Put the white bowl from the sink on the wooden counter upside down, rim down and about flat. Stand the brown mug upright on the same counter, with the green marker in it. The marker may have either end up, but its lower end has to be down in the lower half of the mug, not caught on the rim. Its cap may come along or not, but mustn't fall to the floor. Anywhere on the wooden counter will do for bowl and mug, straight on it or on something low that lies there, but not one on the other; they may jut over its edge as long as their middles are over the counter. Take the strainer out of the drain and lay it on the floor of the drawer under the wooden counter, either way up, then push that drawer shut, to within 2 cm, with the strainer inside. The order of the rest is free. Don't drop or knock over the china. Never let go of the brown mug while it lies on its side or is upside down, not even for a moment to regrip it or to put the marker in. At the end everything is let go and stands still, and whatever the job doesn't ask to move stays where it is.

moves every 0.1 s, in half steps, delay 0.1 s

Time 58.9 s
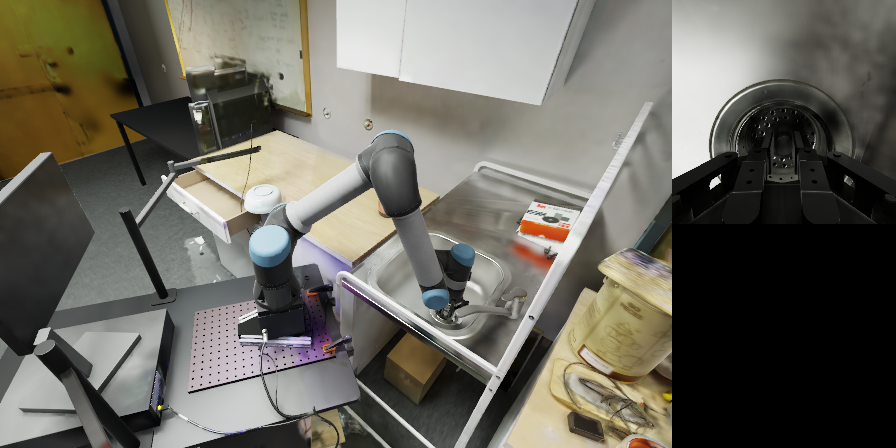C537 R600753445500600500589500455016

hold
hold
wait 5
R500480500
R500462500
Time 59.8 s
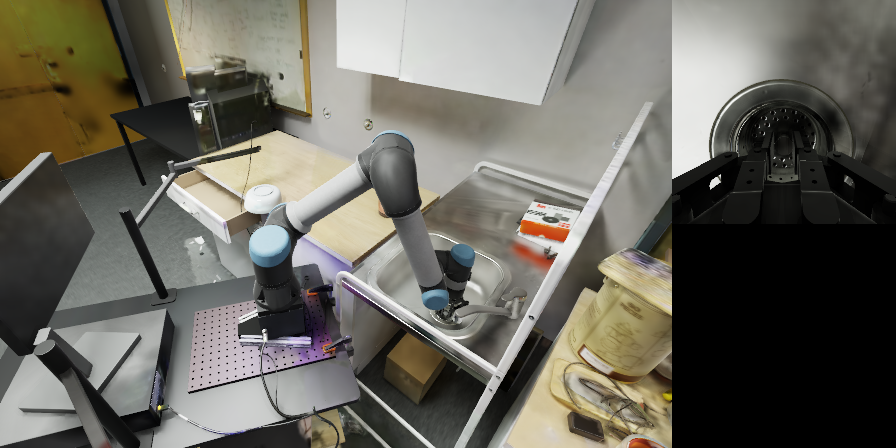C537 R600753445500600500590500456016

R500422500
R501400502
R498368507
R494356511
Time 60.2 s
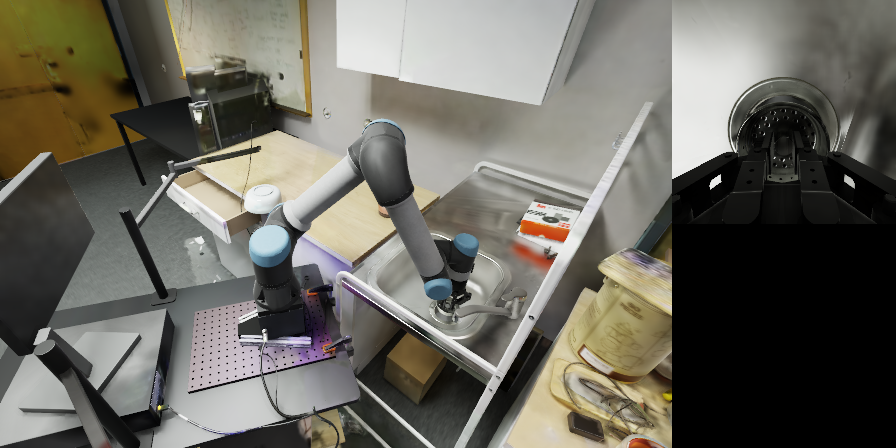C537 R599742445500600500590500456016

R468358533500494497490
R447370552499490496490
R422396574500482494490
R411410581500480494490
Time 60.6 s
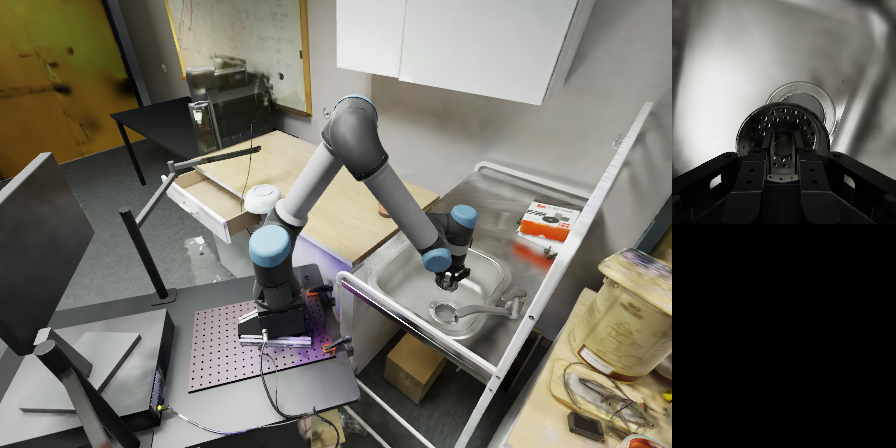C537 R593716452501600500591499459016

R397430585502476493490
R390438584501474492490
R381452580502472490490
R379458580502472490490
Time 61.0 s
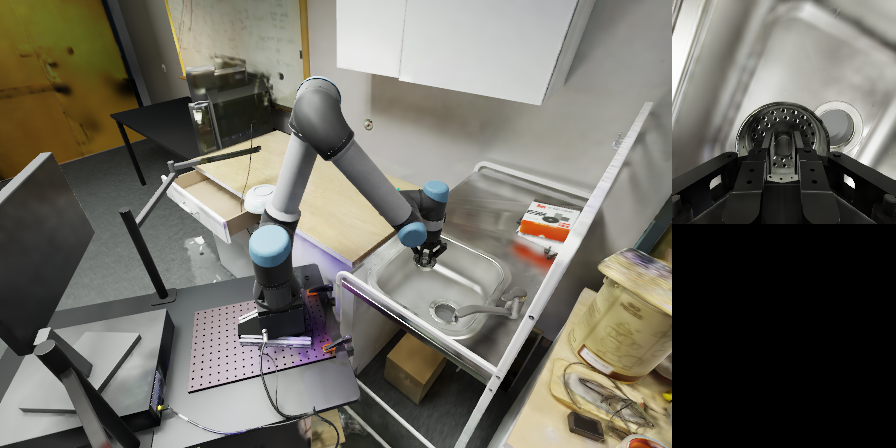C537 R574704466504600501596496473016

R376466577504472489490
R374470578504472489490
R373476577504472489490
R374478578505472490490
